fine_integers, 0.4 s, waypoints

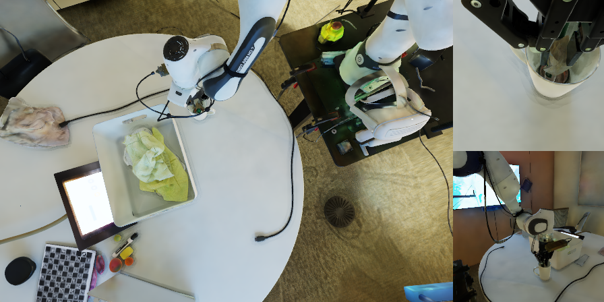R 626 -91 107, -3 1 -100, 100 0 -3, 26. Camera 631 281 949, -6 -18 -98, -95 32 0
62638,-9134,10655,-22000,-21996,292,2556

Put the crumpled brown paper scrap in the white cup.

63143,-9513,9655,-22170,-22224,38,0
